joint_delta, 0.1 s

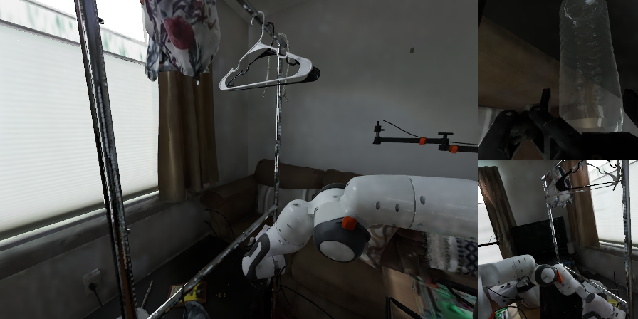R joints 7 93 -20 -67 53 197 -4, 729 -248 133, 55 -45 -71, 63 78 0, 73. Camera 271 507 807, 58 -79 -17, -81 -59 -1

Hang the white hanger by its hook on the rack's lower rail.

R469409581381459532466499
